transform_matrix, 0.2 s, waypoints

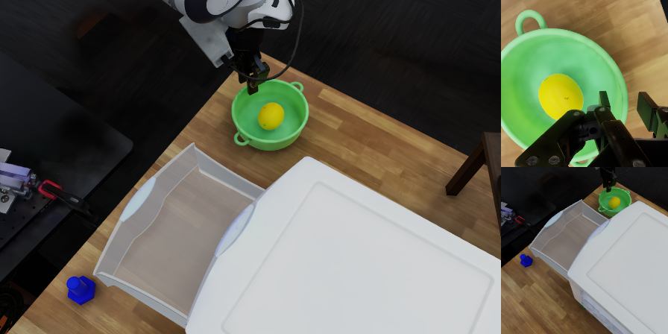R 302 535 67, 11 -7 -99, -91 38 -13, 35. Camera 686 27 873, -29 38 -88, 80 60 0
matrix: -0.391 -0.913 0.115 0.302 -0.920 0.385 -0.072 0.535 0.022 -0.134 -0.991 0.067; gripper: 0.035

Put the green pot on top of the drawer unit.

matrix: -0.390 -0.913 0.115 0.304 -0.921 0.387 -0.050 0.542 0.001 -0.126 -0.992 0.053; gripper: 0.036
